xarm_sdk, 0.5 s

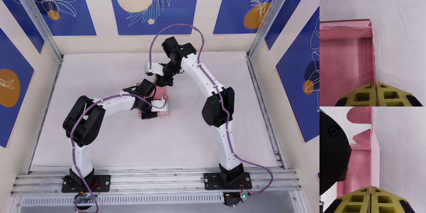R 410 -3 171, 0 55 -84, 100 4 3, 1. L 326 4 33, 13 -43 -89, -99 -3 -13, 2. Camera -179 -11 955, 51 -1 -86, -2 -100 0
right.set_servo_cartesian([409.8, -2.9, 171.4, 177.9, -33.3, 93.6])
right.set_gripper_position(10)
left.set_servo_cartesian([326.4, 4.4, 32.8, -171.7, -25.6, -91.7])
left.set_gripper_position(14)

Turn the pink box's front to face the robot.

right.set_servo_cartesian([401.6, -3.9, 171.2, 178.5, -32.9, 93.3])
right.set_gripper_position(0)
left.set_servo_cartesian([297.0, 2.6, 34.6, -177.0, -25.0, -89.1])
left.set_gripper_position(0)
